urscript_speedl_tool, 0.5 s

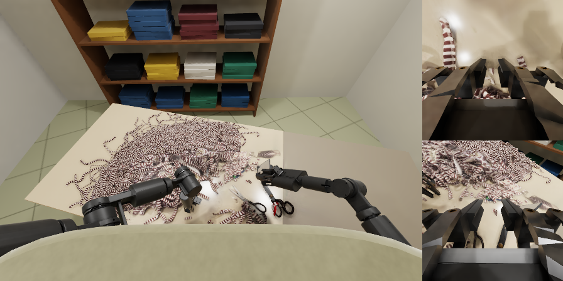R 226 767 424, -48 69 53, 74 1 67, 31. L -110 929 333, 2 100 0, -33 0 -94, 21. Base. Camera 944, -1 77 64, 100 2 0

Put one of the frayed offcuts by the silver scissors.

speedl(in_tool([0.000, 0.000, 0.000, 0.00, 0.00, 0.00]), a=5) # right
rq_move(151) # right
speedl(in_tool([0.004, -0.002, 0.000, 0.01, 0.01, 0.00]), a=5) # left
rq_move(183) # left
set_base([0.000, 0.000, 0.000])
